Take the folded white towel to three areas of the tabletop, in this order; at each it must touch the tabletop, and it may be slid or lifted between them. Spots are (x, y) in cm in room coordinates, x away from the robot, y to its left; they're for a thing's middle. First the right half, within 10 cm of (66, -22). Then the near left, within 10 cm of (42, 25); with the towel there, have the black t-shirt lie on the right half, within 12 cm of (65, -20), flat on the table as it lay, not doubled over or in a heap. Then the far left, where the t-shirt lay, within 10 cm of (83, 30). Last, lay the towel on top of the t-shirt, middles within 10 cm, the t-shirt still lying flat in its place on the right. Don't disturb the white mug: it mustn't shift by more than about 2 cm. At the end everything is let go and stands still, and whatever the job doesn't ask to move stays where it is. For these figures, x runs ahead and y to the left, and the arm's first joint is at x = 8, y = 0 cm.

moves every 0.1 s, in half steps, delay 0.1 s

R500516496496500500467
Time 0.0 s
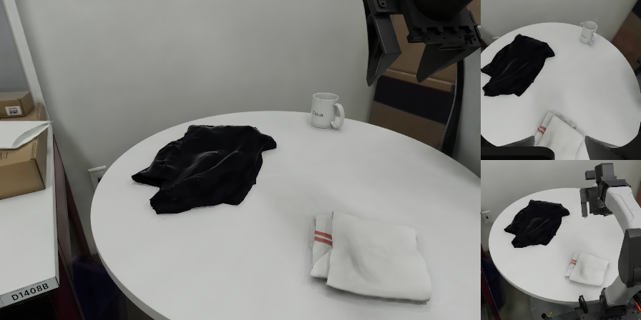C528 R554527363487570570598497520075

R498534494494500500467
R499556488488498497481
R500582478480498497500
R500600472476498494500
R500602472476498496500
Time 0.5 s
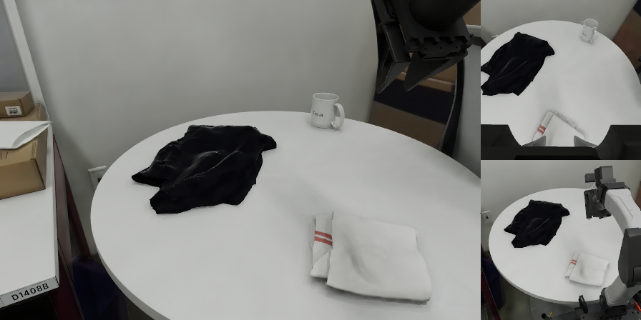C528 R554531363488571569598497520040

R498604472474498494500
R498608470474498494500
R498610472472498494500
R498612468470498494500
R498612468472498496500
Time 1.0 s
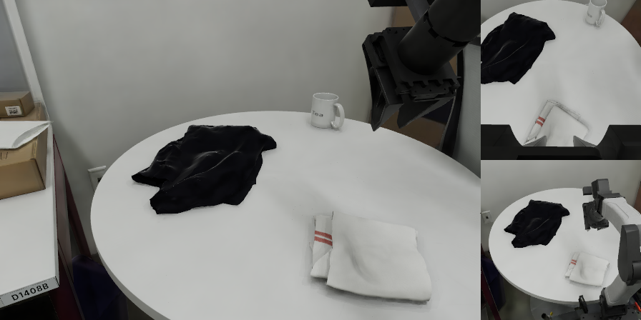C528 R554544361488577562598497521040

R499610466472498496500
R499610462472498496500
R499610462472496496500
R497608460470496496500
R497608458470496496500
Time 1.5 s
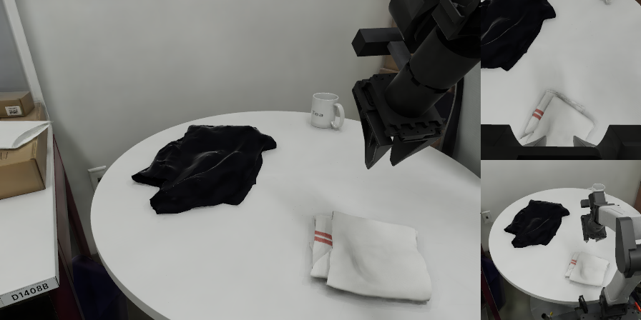C528 R554560358490584554597497522040

R497608456472496496500
R497606454472496496500
R499608454472496496500
R499610456474498496500
R499622456478498496500
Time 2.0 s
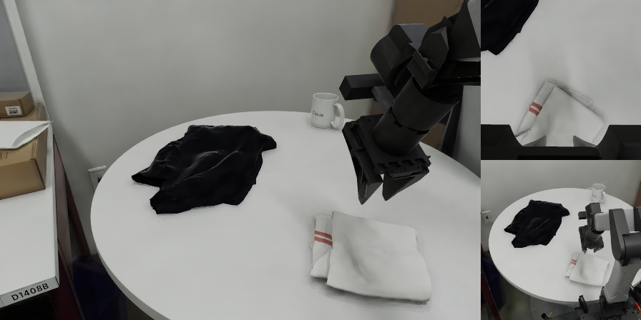C528 R553574357491588547597498524040

R501632456480498497500
R504618452480498497500
R508598448478500496500
R505564454482500499500
R505544460486500499500
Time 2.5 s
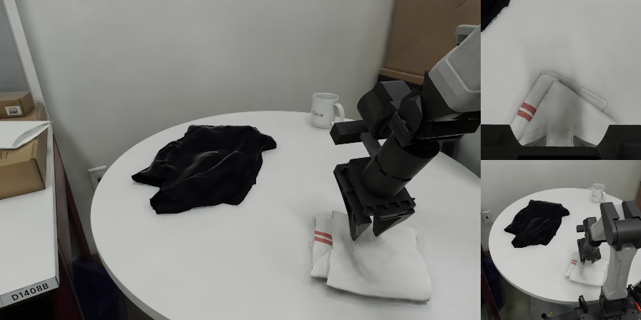C528 R553591356491589544597498524040

R505534460486500499500
R505534460486500499500
R505534460486500499500
R505534460486500499500
R503530464486500499500
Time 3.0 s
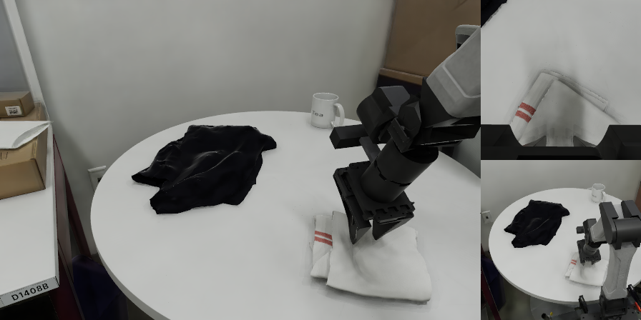C528 R553592356491589544597498524040

R503528464486500499500
R503526466486500499500
R505524466488498499500
R504522468488498499500
R504522468488498497500
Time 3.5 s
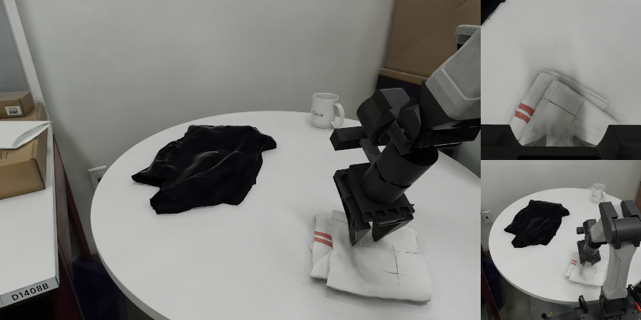C528 R553593355491589544597498524040

R504522468488498497500
R504522468488498499500
R502520472490498499500
R502518472490498499500
R502518472488498499500
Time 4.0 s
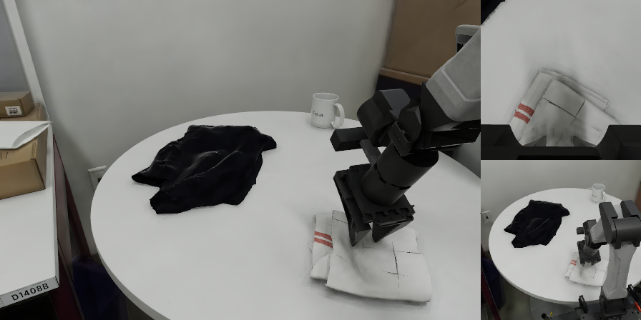C528 R553593355491589544597498524040

R502518472488498499500
R502518474490498499500
R502518474490498499500
R502518474490498499500
R502518474490498499500
R502518474488498499500
R502518474488498499500
R502516474490498499500
R502516474490498499500
R502516474490498499500
R502516474490498499500
R502516474490498499500
R502516474490498499461
R502516474490498499461
R510516477490500495475
R513514483492502493491
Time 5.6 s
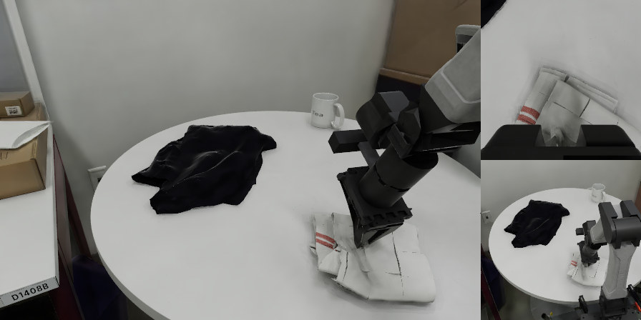C528 R551594354487590542597501526010

R513512483492502493491
R513512483492502493491
R513512485494502494491
R513512485494502494491
R513512485494502494491
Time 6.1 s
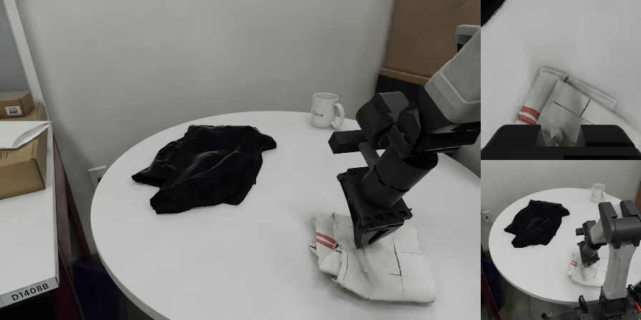C528 R551594354488590542597501526009

R513512485492502493491
R513512485492502493491
R513512485494502494491
R513512485494502494491
R513512485494502494491
R513512485494502494491
R513512485492502493491
R513512485494502494491
R513510485494502494491
R513512485494502494491
R522502500494504494491
R531494516496506494491
R548482558500512494491
R567470599506516496491
R590472643515522493491
R605472680525524488491
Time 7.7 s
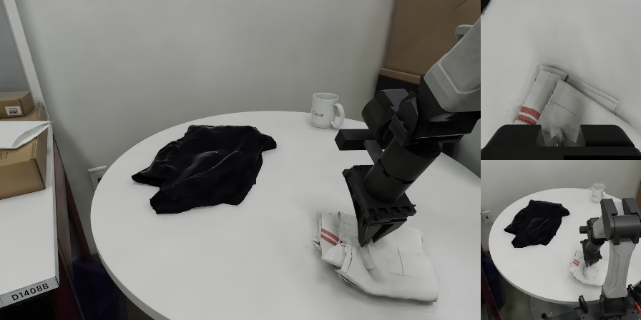C528 R556594359486593535598507518009

R608470693527524486491
R608468695527524484492
R604464692529524486492
R606464694529524486492
R608466689527526486492
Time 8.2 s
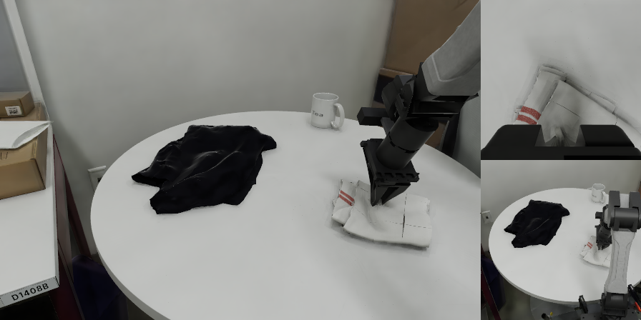C528 R572595391494590543600505504009

R610466685527526486492
R609468677527528486492
R608470667525528488492
R590470633521526488492
R576472606519522489492
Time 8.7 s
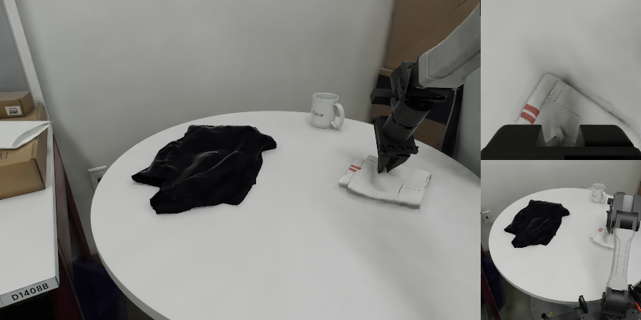C528 R586595421502586551600503492009

R557474566515516489492
R545474545515514491492
R538476531513512491492
R536474529511510491492
R536474529511510491492
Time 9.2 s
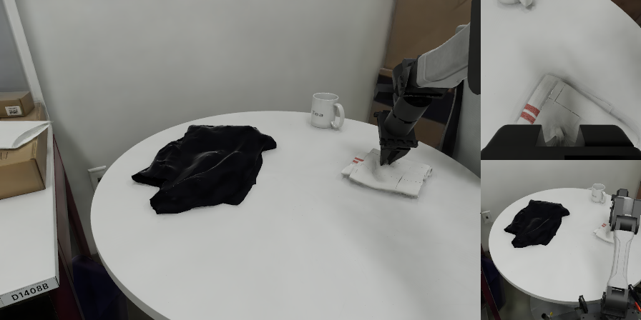C528 R589595426504586552599502489009

R536474531511510491492
R532476524511508493492
R523478518508506495492
R511480513506502498492
R499482510
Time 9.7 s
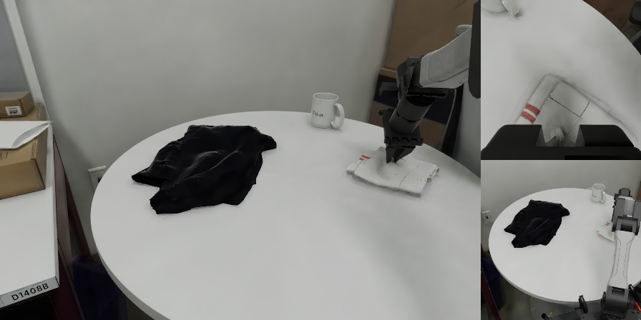C528 R594594428510584553599498484009

R491484509
R490490505
R490490505
R490492505
R492492505
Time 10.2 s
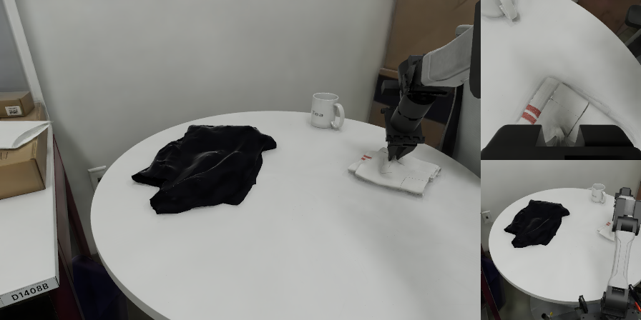C528 R595593429511583554599498483009

R492492503
R492494501
R494496500
R496496500
R496496500
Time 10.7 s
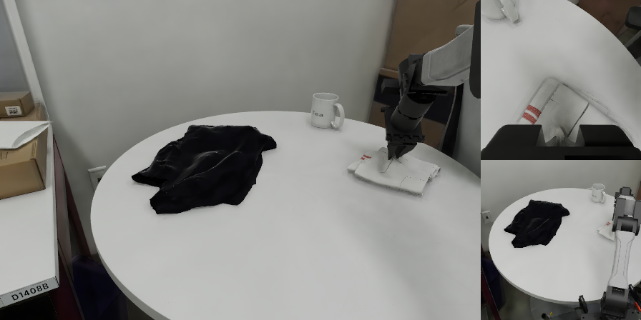C528 R594593429510583555599498484009

hold
hold
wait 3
R489498483500496500492
R478498466500492500492
R454496424496482500492
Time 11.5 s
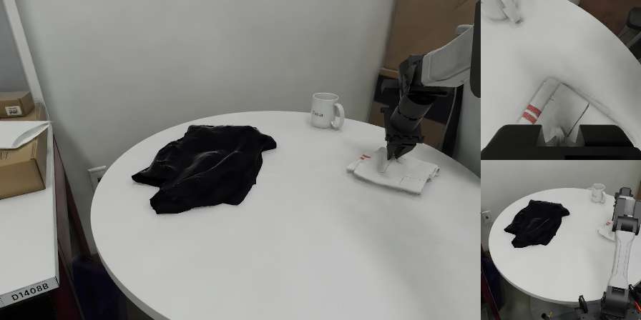C528 R594594428509583556599500484009

R432488395494474500492
R405484377492464497492
R391486374494460498492
R385488375494456498492
R385492375494456498492
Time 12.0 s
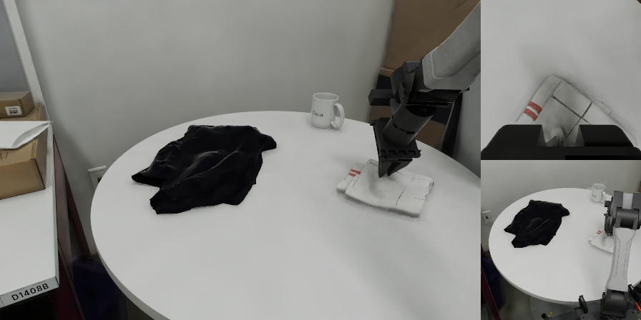C528 R579593407500585553600500501008

R385492379494458498492
R382492383496458498492
R378492389496458498492
R376494394496460496492
R373494400496460496492
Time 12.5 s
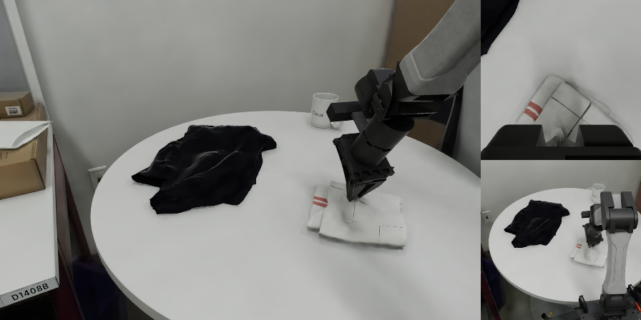C528 R553592382486587547596500529008

R373496404496462496492
R372496410496464496492
R374498412496468494492
R372500418496470494492
R371500424496472494492
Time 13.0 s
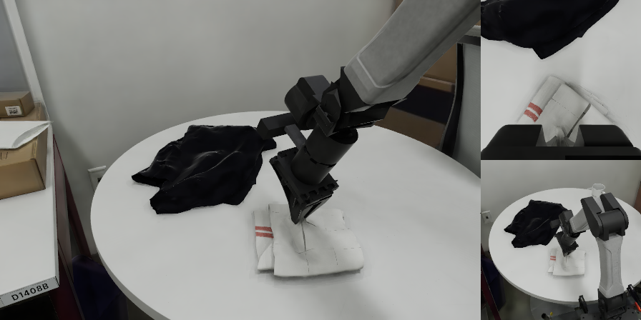C528 R523591364473589538582501558008

R372498440496476494493
R369498458498478494493
R398506474500484494493
R431514481498490494493
R473516492498498494493
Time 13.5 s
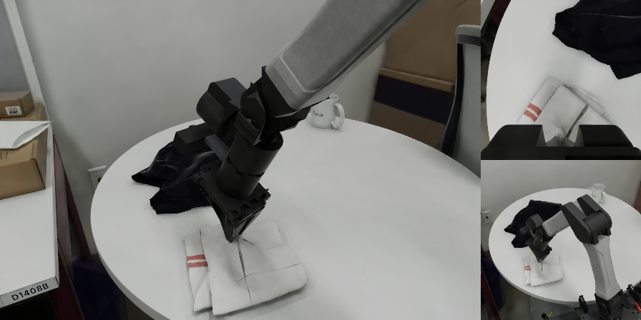C528 R494589351466590528566501575008

R494516502500502494493
R504514504500504494493
R506514506500504494493
R506514506500504494493
R506514506500504494493
R506512504500504494493
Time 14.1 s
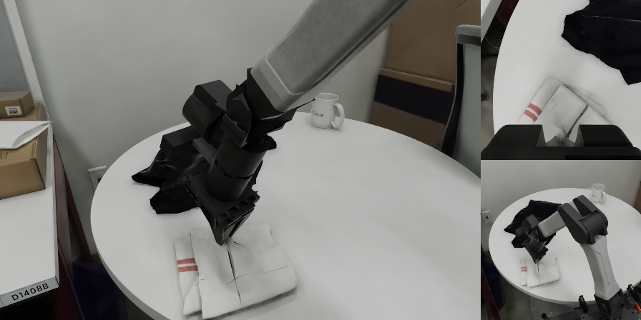C528 R493590351467590528566501575008

R504508502
hold
hold
hold
hold
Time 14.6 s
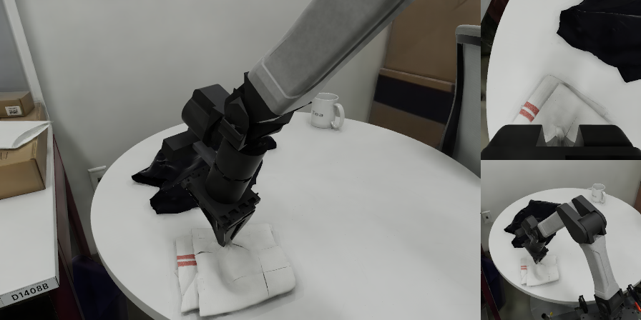C528 R493591351469591529568499574008

hold
R500500498500498500540
R498500498500498500540
R500500498500498500540
R500500498500498500522
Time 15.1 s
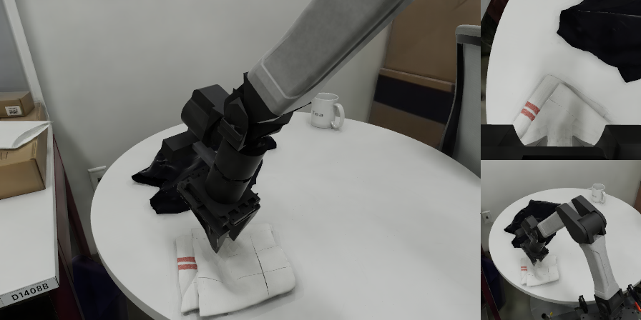C528 R493591351470591529568499574055

hold
hold
hold
hold
hold
R500484500
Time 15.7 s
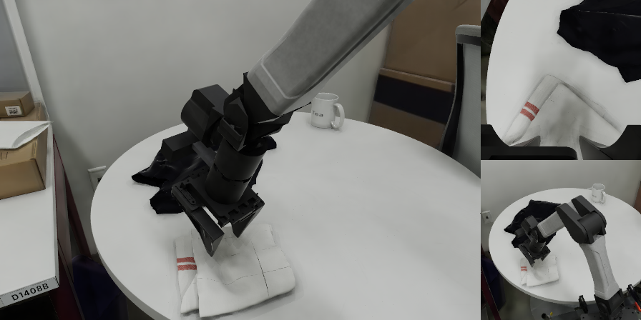C528 R493591351470591529568499574058

R500468500
R498438502
R489406509506500506500
R484382529511502511500
R478370549517502517500
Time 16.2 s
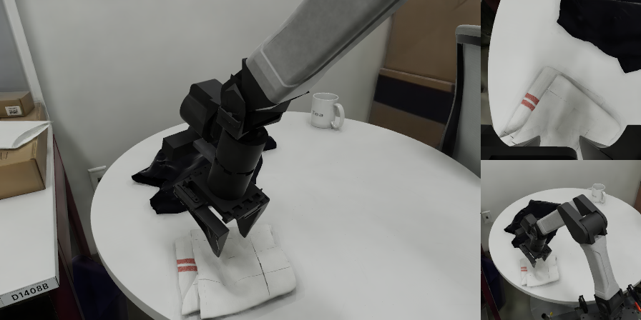C528 R496585349475594525568499574058

R479398589524508522500
R487430617530512524500
R501460644532516524500
R506478655532516522500
R508496655529516520500
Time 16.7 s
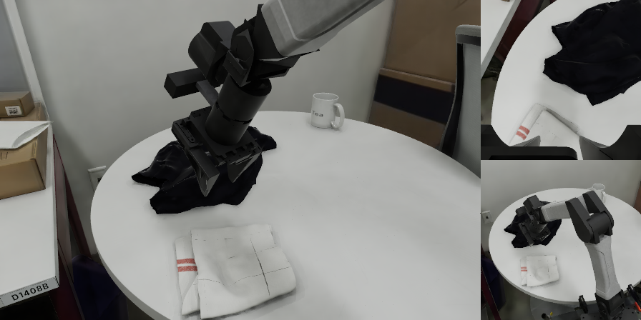C528 R490571373461580546573497568058

R511508649527516518500
R509508649527516518500
R505502651527514520500
R505498653529514520500
R505498653529516520500
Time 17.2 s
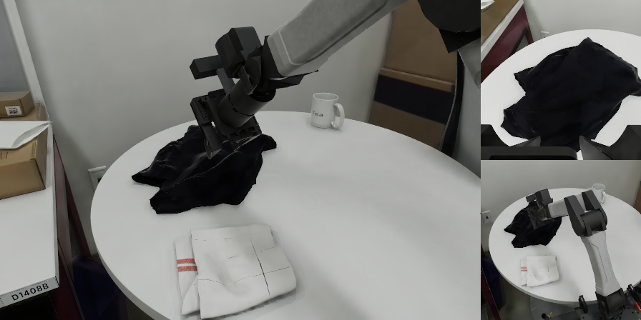C528 R490572405457562566582495557058

R507500651527516520500
R509502651526516522500
R509502651526516522500
R511504649526518524500
R511516623520516522500
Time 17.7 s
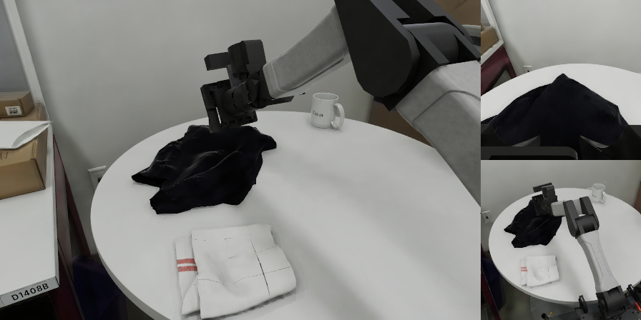C528 R489572434457542580587495549058

R511530597517514519500
R512560557509510513500
R512584531503506508500
R515584513498506504500
R517570509498504504500
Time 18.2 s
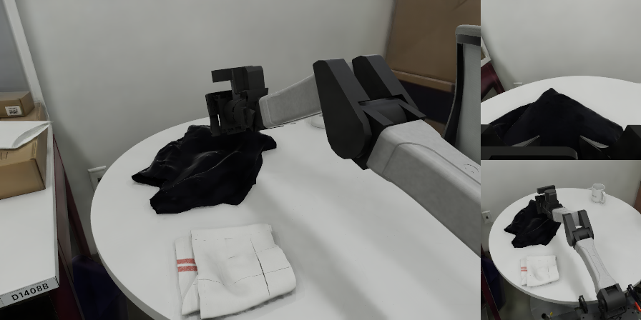C528 R488584448458530586589497545058

R517534509500504504500
R517514511500504504500
R517512509498504504500
R517512509498504504500
R517514509498504504500
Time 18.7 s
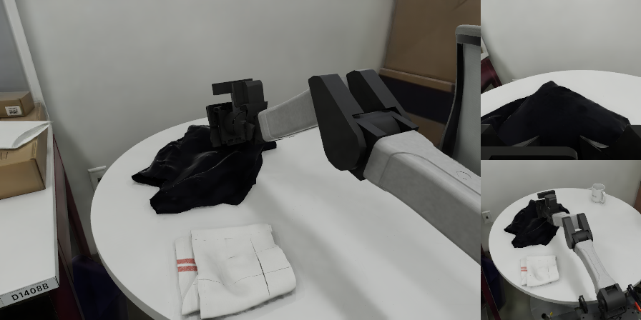C528 R488587448458529586589497545058

R517514509498506504500
R518514507
R516514505
R516514505
R514514503
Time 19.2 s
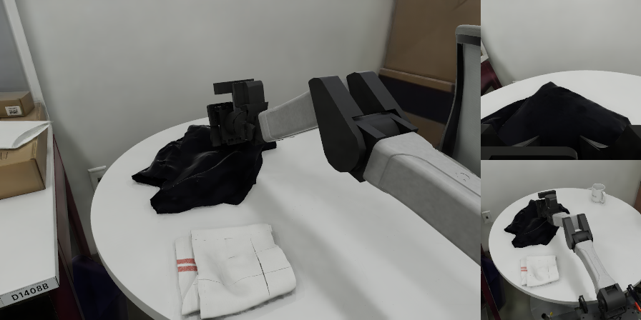C528 R488587449458528586590500544058

R514514503
R514512501
R512512501
R510512501
R508512499
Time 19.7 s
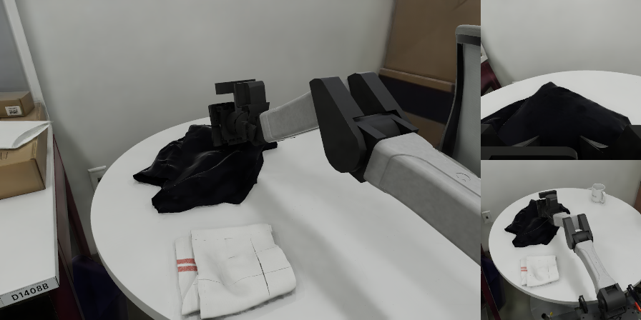C528 R489587450458528587590500543058

R504510498
R504510498
R504510498
R504510498
R504510498
R504510498
R504510498
R504508498
R502510498
R502508498
R502508498
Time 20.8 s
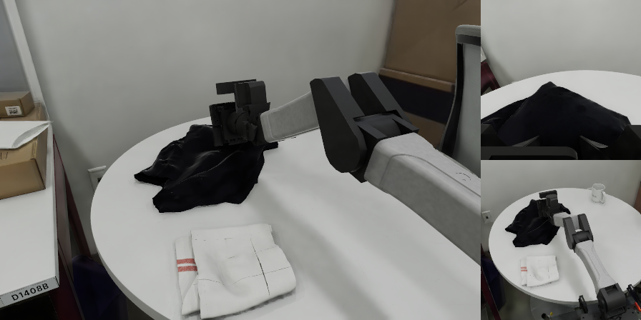C528 R489587450459528587590500543058

R502508498
R502508498
R502508498
R500508498
R500506498
R500506498
R500506498
R500506498
R500506498
R502506498
R500506498498500498460
R500506498498500498460
R490504493498496500460
R485504491498494500478
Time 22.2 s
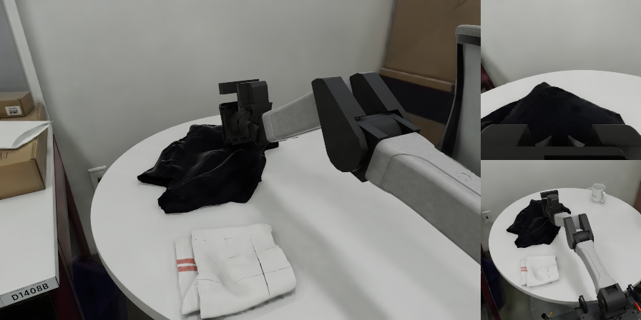C528 R491588451462529588592499540008

R486502493500492502493
R484500493500492502493
R484502493500494502493
R488500493
R488502493
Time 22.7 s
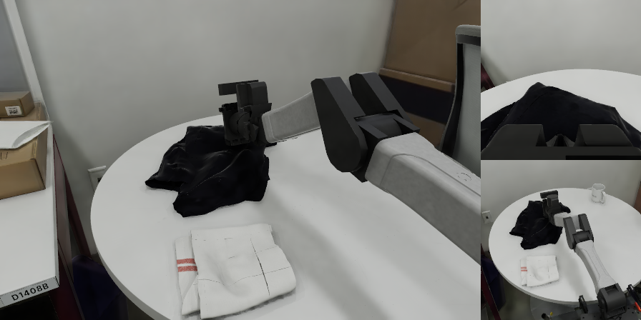C528 R491588451462528588592499540008

R488500493
R488500495
R488500495
R488500495
R488500495
R488500495
R488500495
R488500495
R488500495
R488500495
R488500495
R507494488498502500493
R523486484498508500493
R566484471494526498493
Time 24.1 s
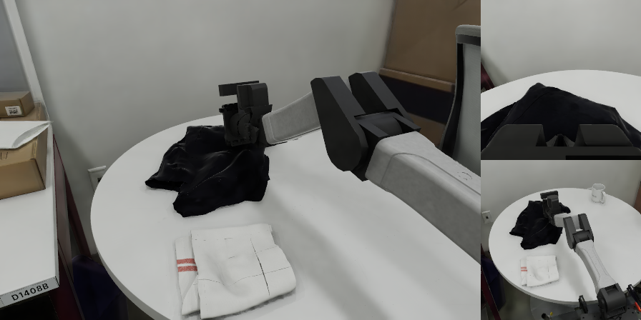C528 R492588449462528588592499540008

R605478466494542498493
R639476466494556500493
R665474472496568500493
R686472480498576500493
R704470485500580500493
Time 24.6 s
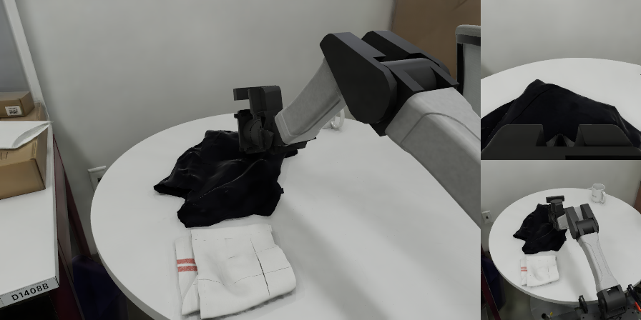C528 R505589439477533591597499525008

R715466488500582498493
R721464489502584498493
R725462489502582496493
R726462487502578496493
R724460487502574496493
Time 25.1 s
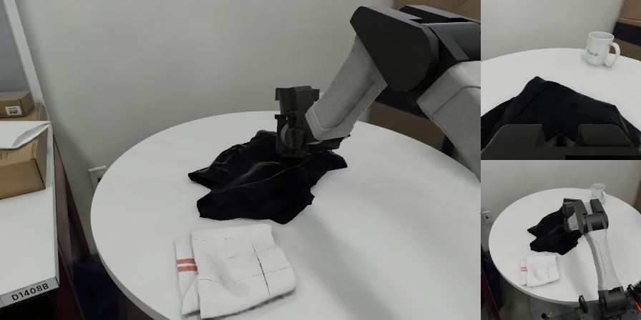C528 R537589434512539591599500487008

R722458485504572496493
R720458484504566494493
R716458482504562494493
R714458484504556494493
R712458484502552494493
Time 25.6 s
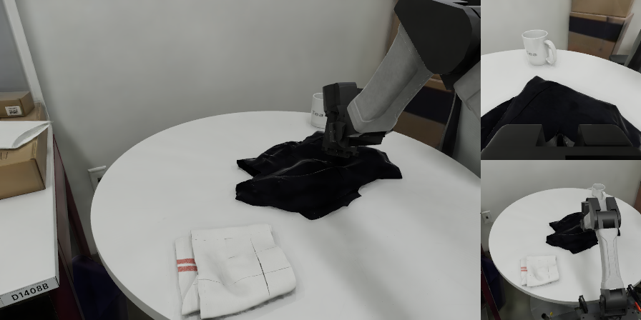C528 R566589432535541584592500461008

R706458485502548494493
R700458487502544494493
R671458491504536494493
R643458495504532494493
R600460498505524492493
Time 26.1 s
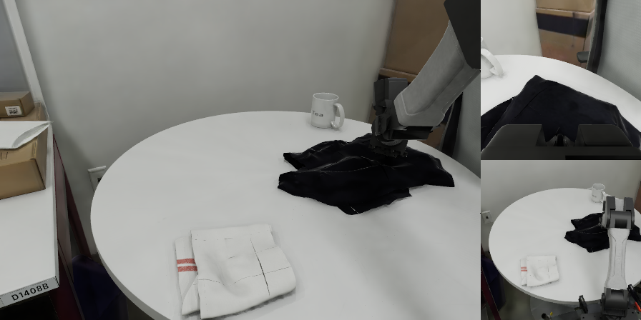C528 R597589429550545574583500444008

R568462501507518492493
R552462502507516490493
R548462504507516490493
R548462502507516490493
R548462504507516490493
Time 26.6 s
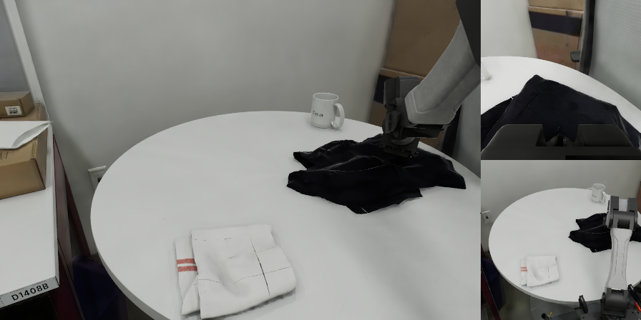C528 R599589429551546573582499443008

R546464503507514492493
R536466505507512492493
R515468509508506495493
R493472516508498499493
R481476519508494501493
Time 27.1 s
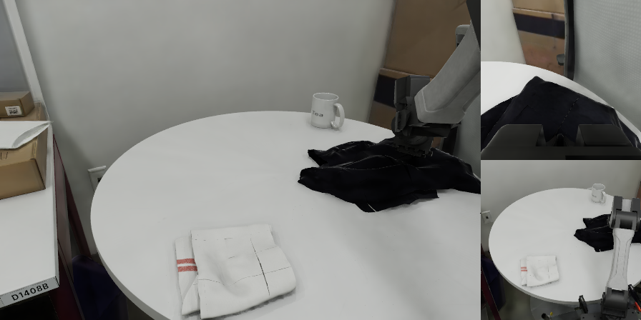C528 R608588427560544567576495435008

R479476518508494503493
R479478518508494503493
R481480519508494503493
R485482515508494503493
R487484513506496502493
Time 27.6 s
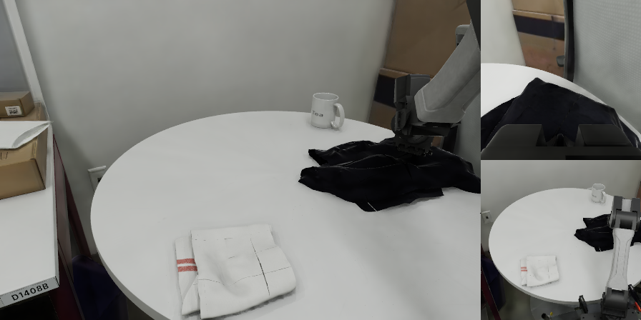C528 R608587428560542568576496435008

R487488509504496502493
R487488509
R489492507
R492492505
R494492504
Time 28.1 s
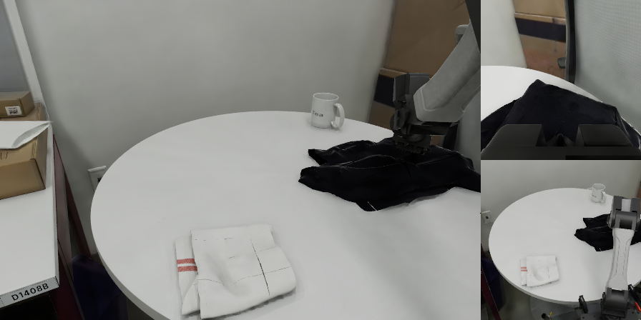C528 R608586428560542568576496436008

R494494502
R496494502
R496494502
R496494502
R496494502
R498494502
